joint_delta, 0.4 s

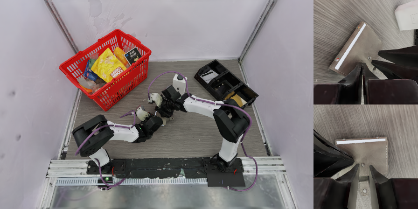R joints 42 104 66 -20 -17 -26, 286 1 55, 19 57 -80, 95 -30 2, 18. L joints -58 94 34 16 -38 -85, 260 25 38, 82 -16 -55, 33 -66 68, 0. Camera -171 10 952, 50 2 -86, -1 -100 -3

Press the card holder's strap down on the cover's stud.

R502504496487504500499 L498501501497505499500
